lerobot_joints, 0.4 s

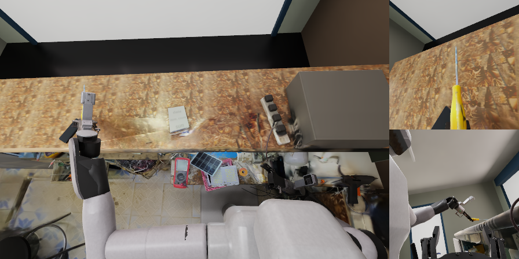R joints -27 41 -25 -110 68 -34 68, 206 -50 330, 19 76 63, 97 -7 -22, 70. L joints 47 83 -63 -87 -37 60 -12, 426 734 409, 56 59 -57, 20 -77 -61, 23. Camera 133 197 1074, 35 6 -94, 2 -100 -6
{"right_j1.pos": -26.6, "right_j2.pos": 41.1, "right_j3.pos": -25.4, "right_j4.pos": -110.3, "right_j5.pos": 68.3, "right_j6.pos": -34.2, "right_j7.pos": 67.7, "right_grip.pos": 99, "left_j1.pos": 47.3, "left_j2.pos": 83.2, "left_j3.pos": -63.0, "left_j4.pos": -86.7, "left_j5.pos": -36.9, "left_j6.pos": 59.6, "left_j7.pos": -12.5, "left_grip.pos": 33}

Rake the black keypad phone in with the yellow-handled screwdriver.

{"right_j1.pos": -26.6, "right_j2.pos": 41.1, "right_j3.pos": -25.4, "right_j4.pos": -110.3, "right_j5.pos": 68.3, "right_j6.pos": -34.2, "right_j7.pos": 67.7, "right_grip.pos": 99, "left_j1.pos": 40.9, "left_j2.pos": 82.8, "left_j3.pos": -56.6, "left_j4.pos": -87.7, "left_j5.pos": -67.1, "left_j6.pos": 56.3, "left_j7.pos": 10.0, "left_grip.pos": 0}
